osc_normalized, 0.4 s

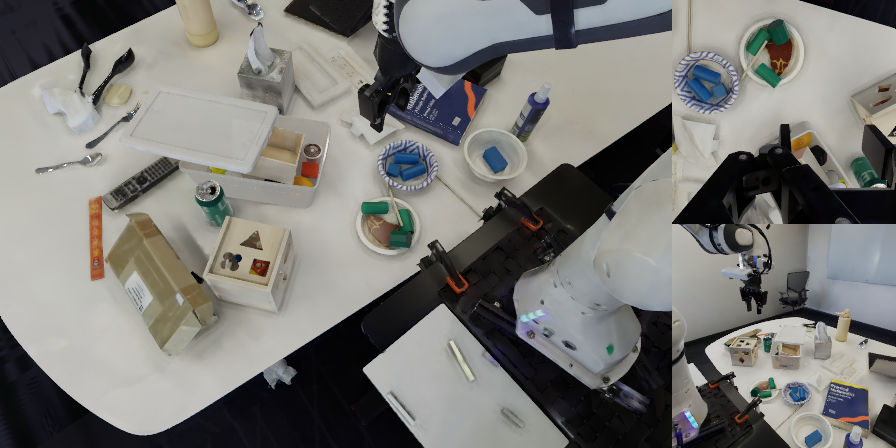R 371 103 427, -2 3 -100, -15 99 3, 55. Camera 60 470 978, 35 -30 -89, -63 -78 1

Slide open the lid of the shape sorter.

[0.044, 0.270, -0.245, -0.008, -0.010, 0.133, -0.10]
